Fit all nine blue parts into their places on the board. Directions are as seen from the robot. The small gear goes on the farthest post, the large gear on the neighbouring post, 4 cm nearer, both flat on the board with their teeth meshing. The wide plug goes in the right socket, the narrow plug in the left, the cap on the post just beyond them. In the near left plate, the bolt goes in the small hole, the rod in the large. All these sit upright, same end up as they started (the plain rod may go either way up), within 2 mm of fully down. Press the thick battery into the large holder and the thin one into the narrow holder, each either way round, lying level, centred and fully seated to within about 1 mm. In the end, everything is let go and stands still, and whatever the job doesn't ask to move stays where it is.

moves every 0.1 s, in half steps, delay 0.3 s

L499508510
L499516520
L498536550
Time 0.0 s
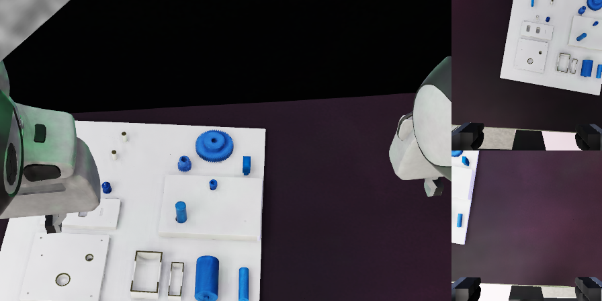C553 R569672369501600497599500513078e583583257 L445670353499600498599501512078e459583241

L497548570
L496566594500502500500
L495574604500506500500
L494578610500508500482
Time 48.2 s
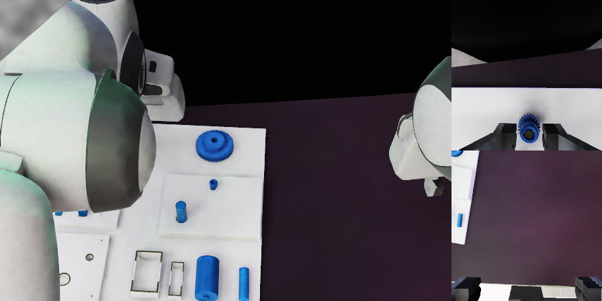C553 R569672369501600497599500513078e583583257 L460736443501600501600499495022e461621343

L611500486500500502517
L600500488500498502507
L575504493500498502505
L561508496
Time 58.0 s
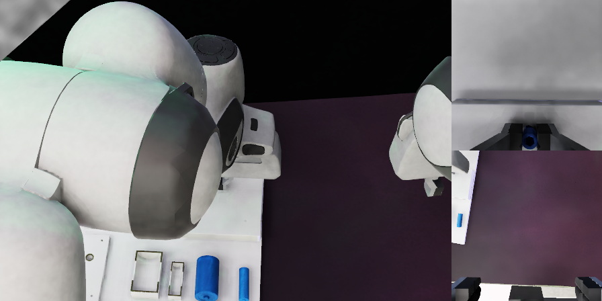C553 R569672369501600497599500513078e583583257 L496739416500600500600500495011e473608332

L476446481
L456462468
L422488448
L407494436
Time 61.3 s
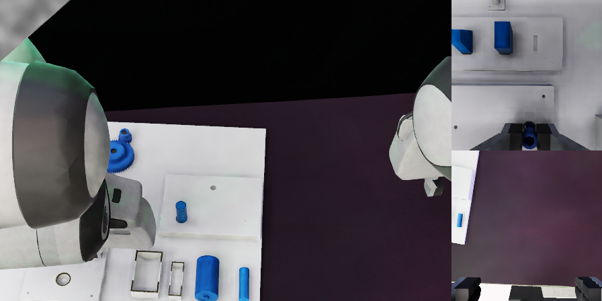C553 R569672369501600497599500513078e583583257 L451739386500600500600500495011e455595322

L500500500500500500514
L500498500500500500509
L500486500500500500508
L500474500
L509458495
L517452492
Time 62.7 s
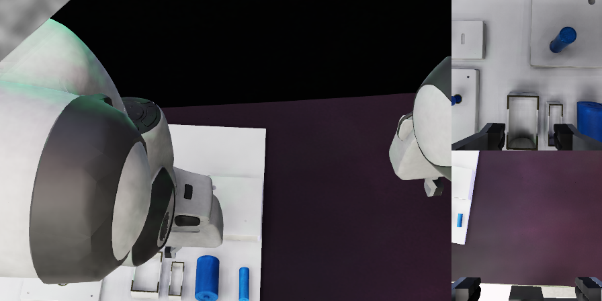C553 R569672369501600497599500513078e583583257 L484729379500600500600500497041e466589312

L531516494
L516516498
L502508500
hold
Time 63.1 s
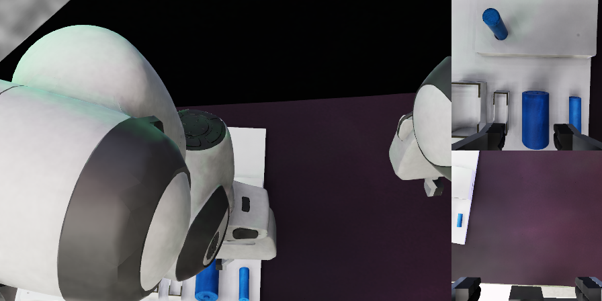C553 R569672369501600497599500513078e583583257 L494732376500600500600500497041e470590312

hold
hold
hold
L498512498
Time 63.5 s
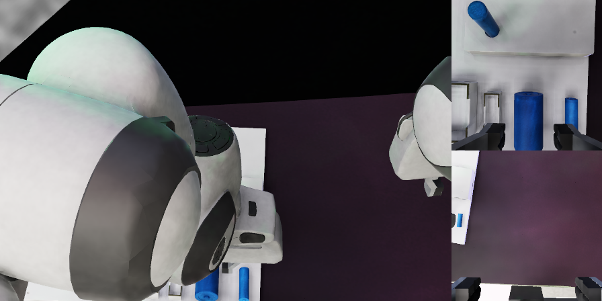C553 R569672369501600497599500513078e583583257 L494732377500600500600500497041e471591313

L498526500
L498536500
L500534504
L500518504
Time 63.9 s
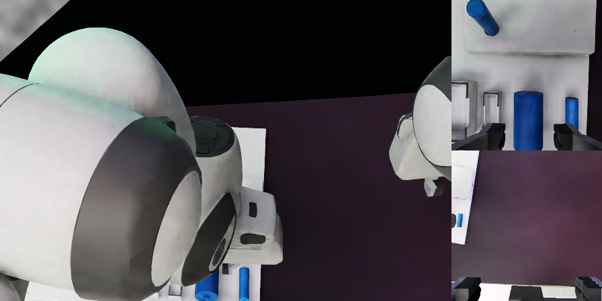C553 R569672369501600497599500513078e583583257 L494735376500600500600500498041e472592315

L500508502
L500502502502498500460
L500502500502498500460
L500502500500500500469
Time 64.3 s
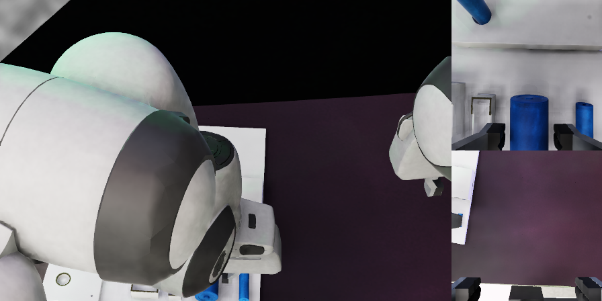C553 R569672369501600497599500513078e583583257 L494739376500600500600500498041e473594318

L500502500500500500469
L500502500500500500469
hold
L500488500
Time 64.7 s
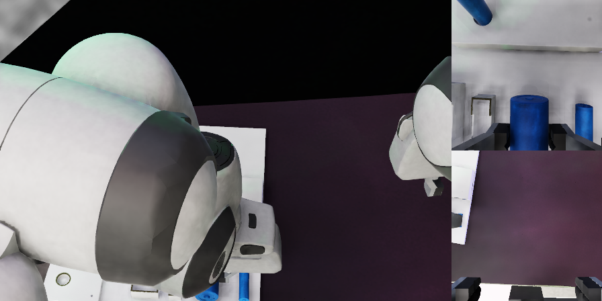C553 R569672369501600497599500513078e583583257 L494739376500600501600500498032e472593317

L500474500
L488456500
L474446501500502500490
L437462506500504500490
L410480511
L410502511500504500490
L430508509
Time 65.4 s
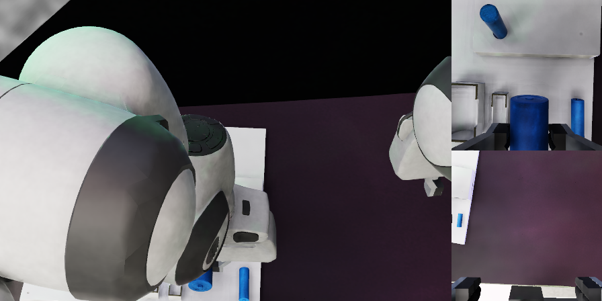C553 R569672369501600497599500513078e583583257 L489730377500600501600500497032e468590312

L467512504
L485514504
L498508504
hold
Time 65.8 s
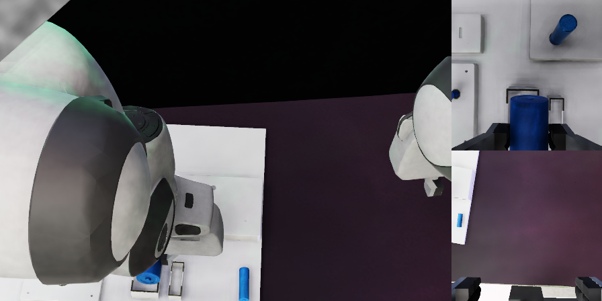C553 R569672369501600497599500513078e583583257 L473731379499600500600501495032e463589313

hold
hold
hold
L500502500
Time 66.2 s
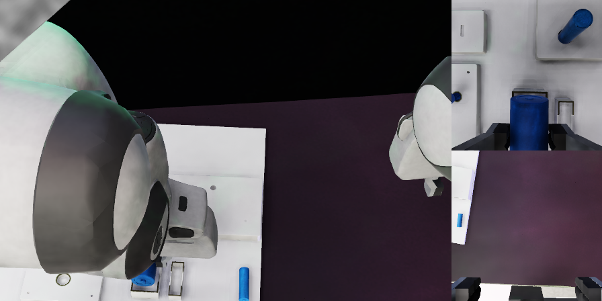C553 R569672369501600497599500513078e583583257 L473733379500600501600500495032e463590314

L500506498
L500512498
L502516500
L502516502
L502516502
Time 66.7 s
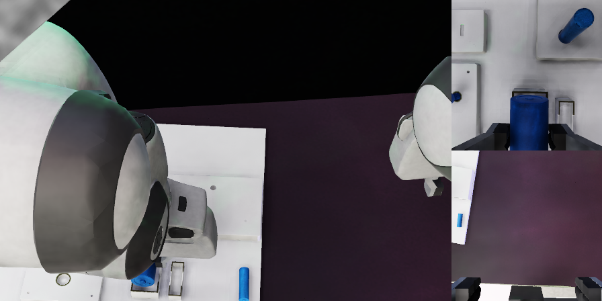C553 R569672369501600497599500513078e583583257 L473734379500600501600500495032e463590315

L500510502
L500510502
L500508502
L502508500
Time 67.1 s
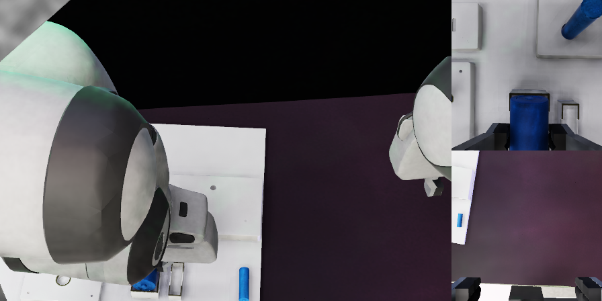C553 R569672369501600497599500513078e583583257 L473737379500600501600500495032e464592317

L502508500
L500506502
L500506502
hold
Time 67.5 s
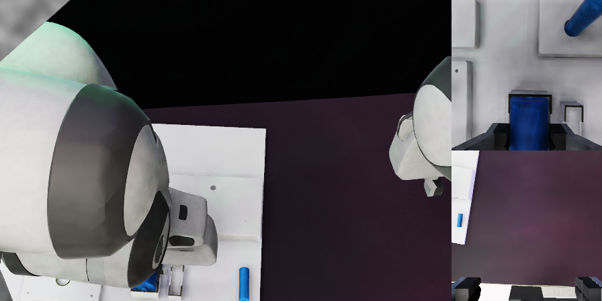C553 R569672369501600497599500513078e583583257 L473738379500600501600500495032e464593318

hold
hold
hold
L500500500500500500514
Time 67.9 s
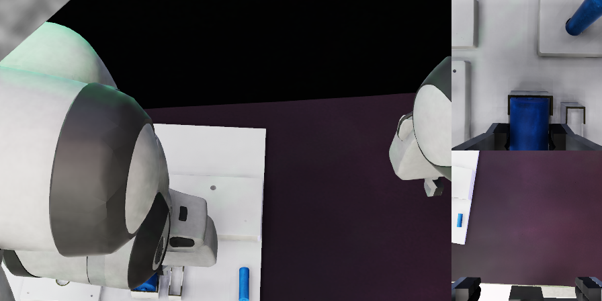C553 R569672369501600497599500513078e583583257 L473738379500600501600500495032e464593319

L500498500500500500507
L500494500500500500507
L500492500
L500486498
L500482498
L500480498498500500486
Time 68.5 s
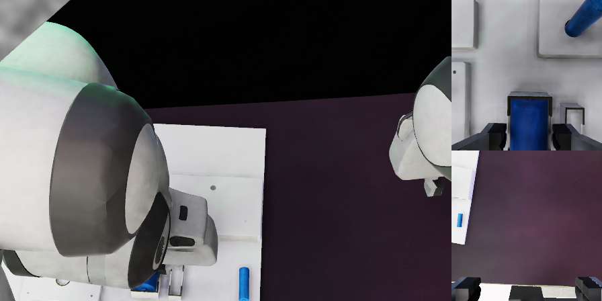C553 R569672369501600497599500513078e583583257 L473737379500600501600500495039e464592318

L500484498498500500486
L498492498500500500474
L498496498500500500480
L499500496500500500490
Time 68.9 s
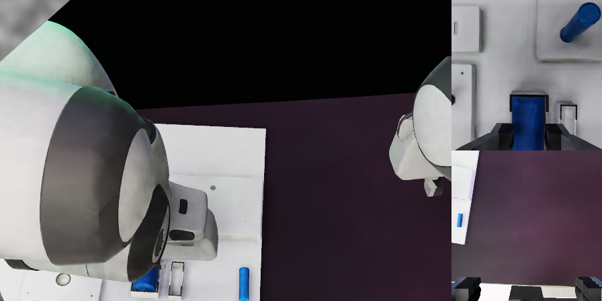C553 R569672369501600497599500513078e583583257 L473734380500600500600500495020e463591316

L500502498
L500504498
L500506498
L499506496
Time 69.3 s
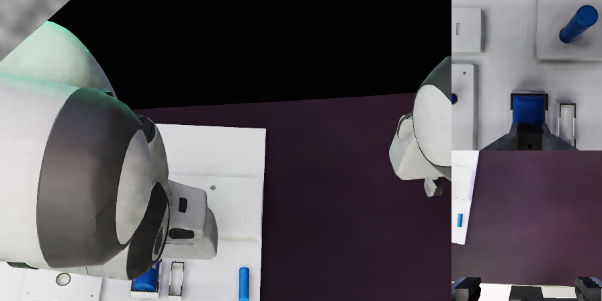C553 R569672369501600497599500513078e583583257 L473734379500600500600500495000e463591316

L499506496
L500504496
L500504498
L500504498
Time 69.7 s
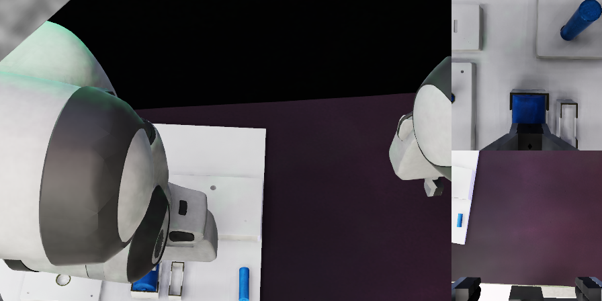C553 R569672369501600497599500513078e583583257 L473735379500600501600500495000e463591316

L500504498
L500504498
L500504498
L500504498
L500504498
L502492496
L504480497
L533470494500500500514
L560466491500498500505
L598482486500498500516
L612494488500496502510
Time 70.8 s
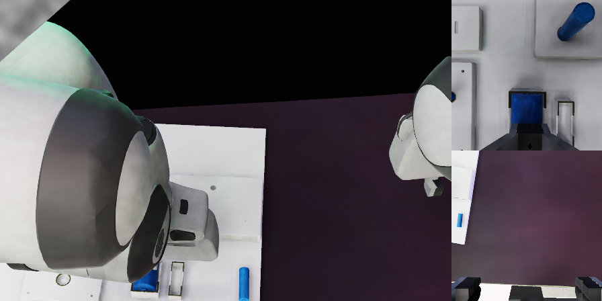C553 R569672369501600497599500513078e583583257 L475732379500600501600500495001e465590314

L608504491500496502519
L596506494498498502506
L561520496500498500505
L540532499
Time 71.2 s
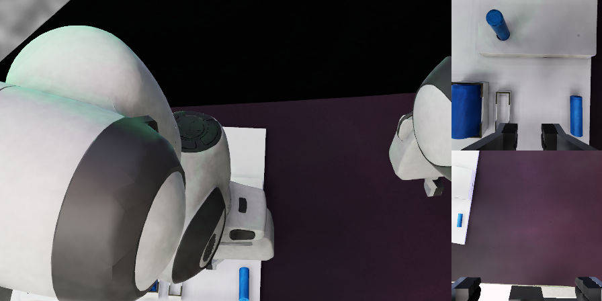C553 R569672369501600497599500513078e583583257 L498730376500600501600500497020e471590312

L514534500
L504524502
L498504504
L498498502
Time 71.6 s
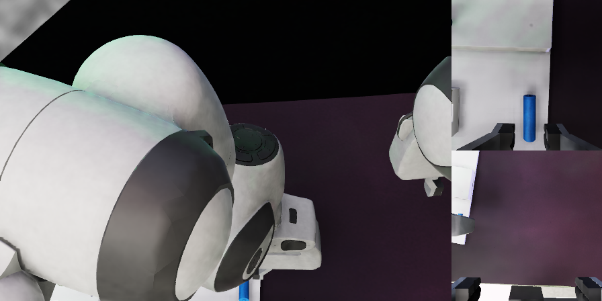C553 R569672369501600497599500513078e583583257 L508736375501600500600499498024e476593314

hold
hold
hold
hold
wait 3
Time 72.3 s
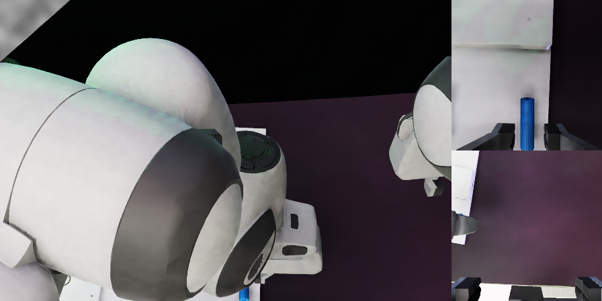C553 R569672369501600497599500513078e583583257 L508737375500600501600500498024e477595316

hold
L498508500
L498518502
L498526502
L501526504
L502514502
L502506502
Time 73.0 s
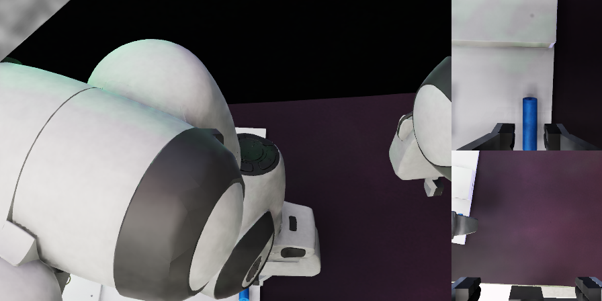C553 R569672369501600497599500513078e583583257 L507740375500600501600500498024e478596318

L502502502500500500475
L502500502500500500475
L500500502500500500487
L500502502500500500487
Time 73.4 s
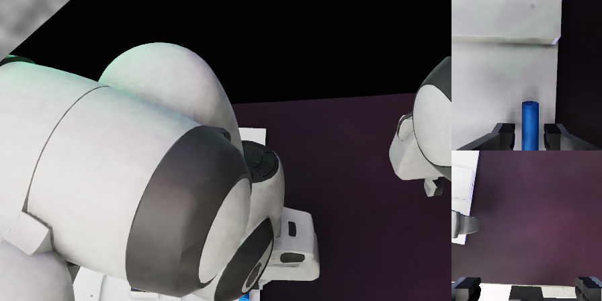C553 R569672369501600497599500513078e583583257 L507741375500600501600500498013e479597319

L500502500500500500487
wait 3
L500488500
L500476500
L478462501499500506490
L456458500498502514490
L423472502499502522490
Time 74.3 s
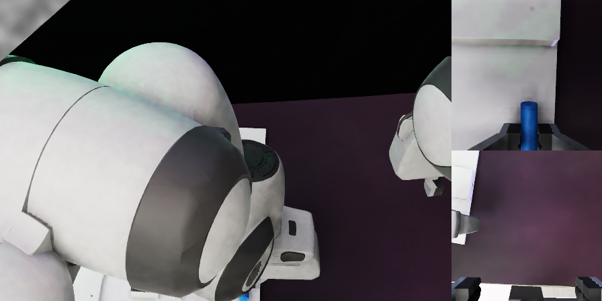C553 R569672369501600497599500513078e583583257 L507739376500600501600500498013e478595317

L407488502501504526490
L413504503501504520490
L431508505502502512490
L464514501
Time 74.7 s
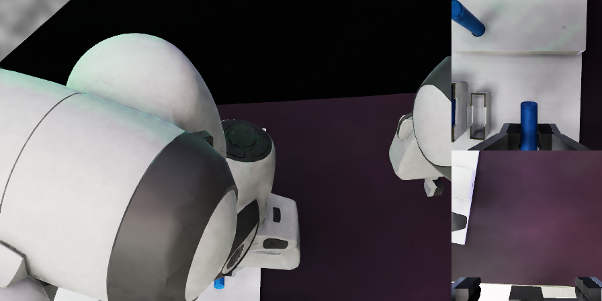C553 R569672369501600497599500513078e583583257 L491734377484599500599516496013e476592313

L482518500
L498510498
hold
hold
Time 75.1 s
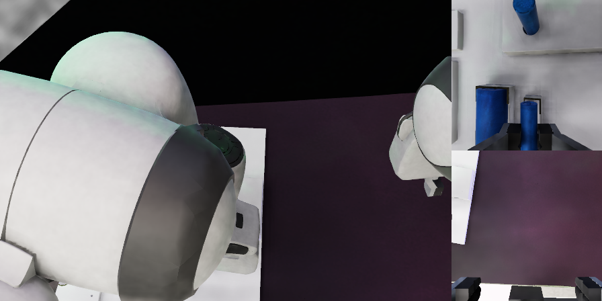C553 R569672369501600497599500513078e583583257 L483737377481598501598519495013e476592314

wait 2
L500504498
L500508498
L500512498
L502512500
L502512502
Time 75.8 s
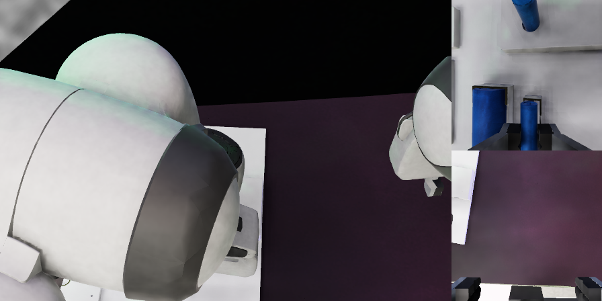C553 R569672369501600497599500513078e583583257 L483738377481598501598519495013e477593315

L502510502
L502508502
L502506500
L502504502
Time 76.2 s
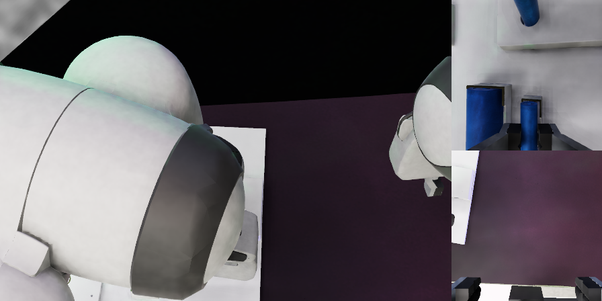C553 R569672369501600497599500513078e583583257 L483739377481598501598520495013e477594316

L502504500
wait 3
L502500502500500500514
L502498502500500500507
L500496500500500500507
L500494498
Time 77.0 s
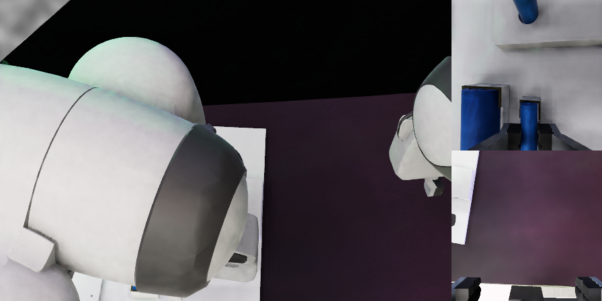C553 R569672369501600497599500513078e583583257 L483740377481598501598519495013e478595317

L498492498
L498490498
L498494498500500502480
L500498498500500502480
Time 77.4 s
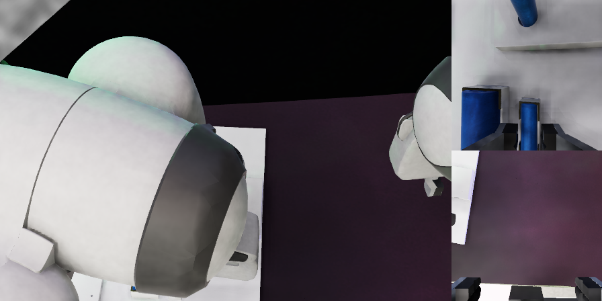C553 R569672369501600497599500513078e583583257 L483739377481598502598519495019e478595316

L500500500500500500494
L498502500
L498504500
L500506498
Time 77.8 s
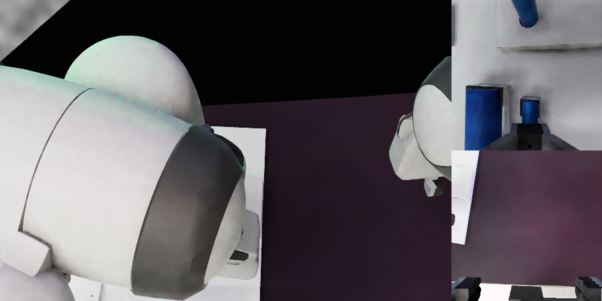C553 R569672369501600497599500513078e583583257 L484739377480598501598520495000e477594316

L502508496
L500508496
L500504498
L500504498
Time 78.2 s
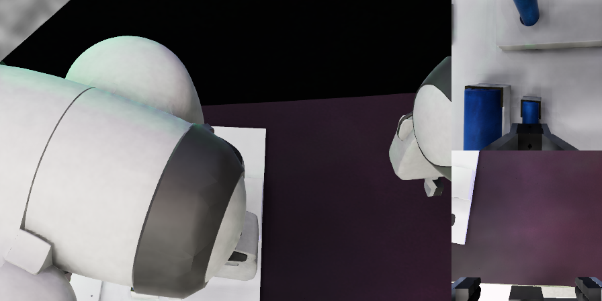C553 R569672369501600497599500513078e583583257 L483740377481598501598519495000e477595316

L500504498
L500504498
L500504498
L500504498
L500504498
L500504498
L500490498
L500476498
L500448498498500498514
L500428498499500494506
L499438520500500488512
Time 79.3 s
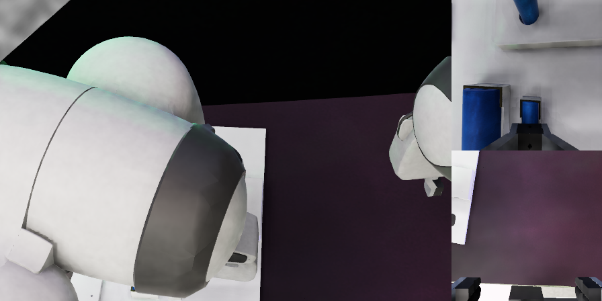C553 R569672369501600497599500513078e583583257 L483739377481598502598519496000e476593314

L501458542498500486500
L502486579496502481524
L508494600497502479513
L505506591498500484508
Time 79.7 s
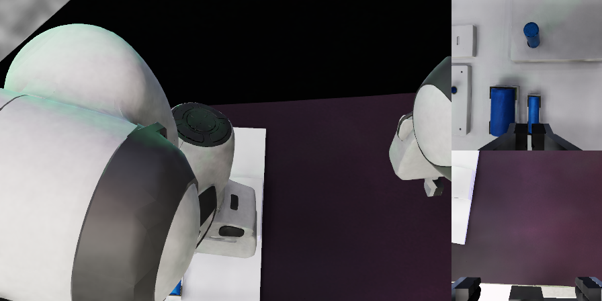C553 R569672369501600497599500513078e583583257 L483726383490599501599510496017e470590312

L505510571497500490500
L507512539
L503512523
L499508506
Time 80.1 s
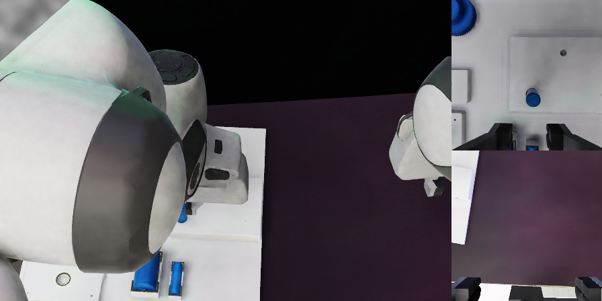C553 R569672369501600497599500513078e583583257 L484727399499600500600501496027e468593318

hold
L502496500
hold
hold
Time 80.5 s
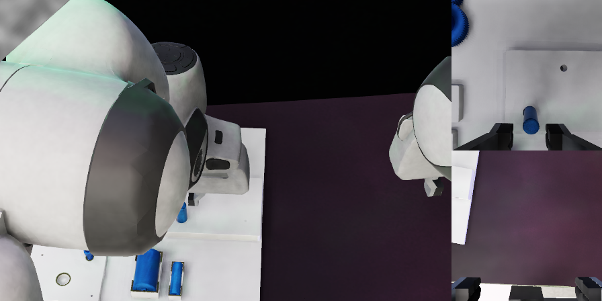C553 R569672369501600497599500513078e583583257 L484729402500600500600500495027e468596322

hold
hold
hold
L500512500
